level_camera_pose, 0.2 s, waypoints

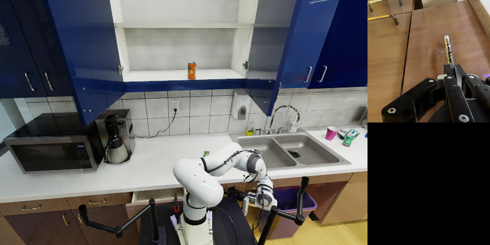R 297 1054 876, -91 8 40, -2 -99 17, 9. Camera 1120, 0 47 88, 100 0 0
R574763469409508540498401517009

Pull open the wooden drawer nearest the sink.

R577763455408509539498402518000
